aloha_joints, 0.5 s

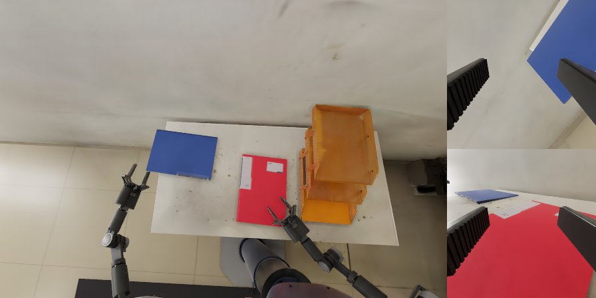R joints -108 72 45 -87 21 -26 -19, 328 -12 68, 78 62 -7, 62 -78 -1, 74. L joints -63 -73 64 -82 51 -42 -12, 462 639 105, 96 -20 -20, -27 -54 -80, 74. Camera 265 226 1119, 29 2 -96, 4 -100 0
[-1.101, -1.271, 1.111, -1.433, 0.898, -0.725, -0.213, 0.99, -1.885, 1.263, 0.782, -1.514, 0.369, -0.455, -0.333, 0.99]

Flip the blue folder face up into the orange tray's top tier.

[-1.278, -1.310, 0.979, -1.064, 0.934, -0.990, 0.255, 1.00, -1.885, 1.263, 0.782, -1.514, 0.369, -0.455, -0.333, 1.00]
